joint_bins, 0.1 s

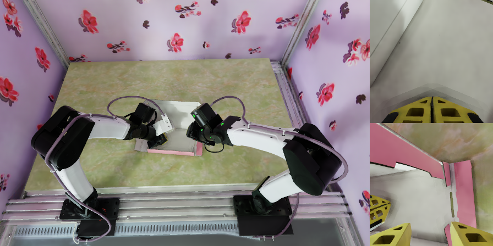R joints 43 81 44 -20 5 58, 262 -81 81, 45 32 -84, -16 -89 -42, 34. L joints -34 101 45 -3 20 31, 283 48 15, 22 -55 -81, -94 -35 -1, 0. Camera -181 -34 848, 54 0 -84, -2 -100 -1

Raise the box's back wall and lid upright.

128 140 144 107 130 130 91 128 128 128 128 128 128 0
